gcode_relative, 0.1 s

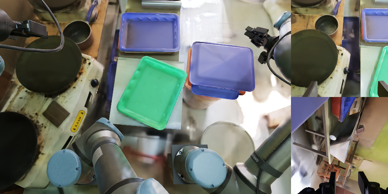R 641 -569 185, 76 61 -21, -3 36 93, 38. L 370 287 529, 44 -2 -90, -1 -100 2, 88. Camera 40 -51 945, 31 2 -95, -1 -100 -2

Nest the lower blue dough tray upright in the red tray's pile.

T1 G91 G1 X-13.0 Y-9.9 Z3.1 A1.1 B-0.8 C-0.2 S38.0
